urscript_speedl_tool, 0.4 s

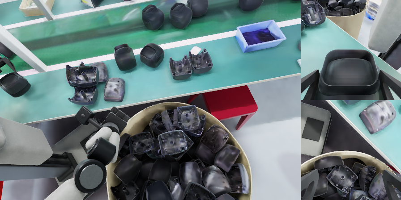R -201 562 151, -31 83 47, 61 -21 76, 89. L -757 619 411, 71 37 -60, -59 -15 -79, 82. Camera 752, -9 92 39, 100 10 0

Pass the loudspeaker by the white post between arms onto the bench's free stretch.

speedl(in_tool([0.144, 0.001, 0.023, 0.04, 0.36, 0.07]), a=5) # right
rq_move(0) # right
speedl(in_tool([0.058, 0.001, 0.128, -0.10, 0.18, 0.10]), a=5) # left
rq_move(139) # left
